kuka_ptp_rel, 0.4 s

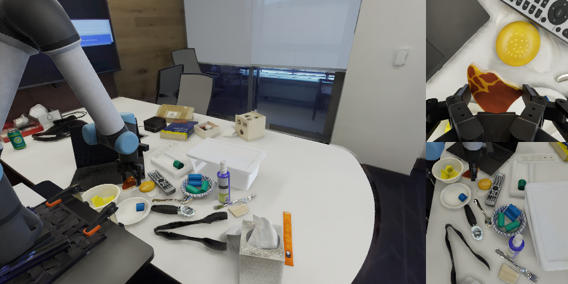R joints -186 -54 128 -155 -91 -14, 425 85 64, -17 -1 -99, 14 -99 -1, 70. Camera -47 -660 653, 74 49 -46, 53 -85 -4

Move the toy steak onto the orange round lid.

PTP_REL {A1 -0.05, A2 2.24, A3 -0.26, A4 -1.99, A5 -0.01, A6 -0.05}
GRIP(30.0)
